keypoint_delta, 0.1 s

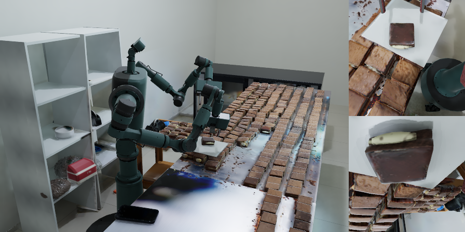R 190 690 1621, -11 89 44, -99 -14 3, 84. L 196 585 1817, -8 67 -73, -100 -9 2, 83. Base. Camera 800, 0 34 94, 100 0 0

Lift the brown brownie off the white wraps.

R497506510501504488510510489 L499494512507497495498495496 B500500500
